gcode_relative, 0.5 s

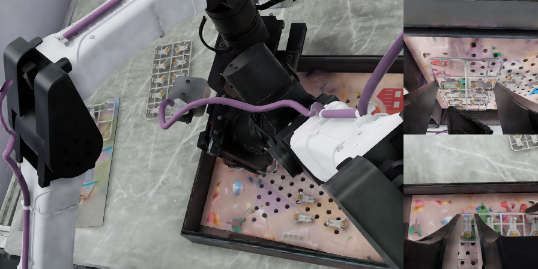R 266 105 60, 3 85 -52, 100 -4 0, 19. L 359 71 51, -3 0 -100, -5 -100 0, 77. Camera 2 -200 718, 36 44 -82, 21 -90 -39

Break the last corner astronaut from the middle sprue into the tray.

T1 G91 G1 X-0.2 Y0.7 Z0.4 A0.0 B0.0 C0.0 S15.8
T2 G91 G1 X0.1 Y-0.4 Z0.0 A-0.1 B0.0 C0.0 S35.9
